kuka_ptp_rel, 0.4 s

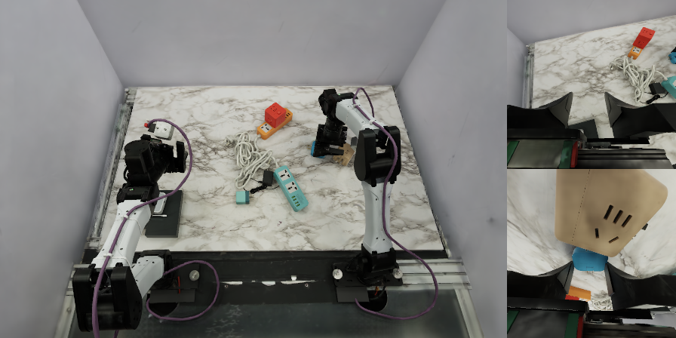R joints 9 134 111 -68 6 114, 452 -212 22, -2 -9 -100, -97 26 0, 65. L joints 1 58 34 4 15 5, 339 276 183, 91 -22 -35, -24 -97 0, 68. Camera -168 41 960, 49 -1 -87, -1 -100 0

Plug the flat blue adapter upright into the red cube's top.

R: PTP_REL {A1 3.27, A2 -4.96, A3 0.77, A4 3.41, A5 6.24, A6 -6.17}
R: GRIP(22.8)
L: GRIP(67.9)
